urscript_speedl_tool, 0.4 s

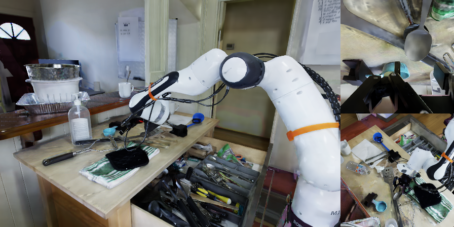R -235 402 955, -63 72 28, -40 0 -92, 52. Camera 464, 1 30 95, 100 -2 0

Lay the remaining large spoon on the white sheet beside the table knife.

speedl(in_tool([0.002, -0.001, 0.001, 0.00, 0.00, 0.00]), a=5)
rq_move(105)
